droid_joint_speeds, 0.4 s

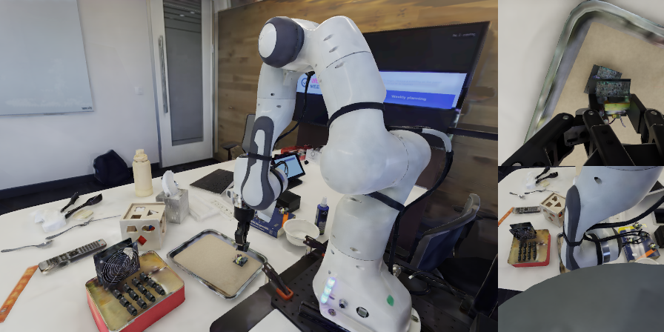R joints -13 35 0 -148 -28 183 -17, 385 -38 85, -2 1 -100, -52 86 2, 34. Camera -131 487 664, 65 -68 -35, -70 -71 6

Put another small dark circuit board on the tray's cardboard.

[0.37, 0.08, -0.01, -0.04, 0.33, 0.12, 0.41, 1.00]
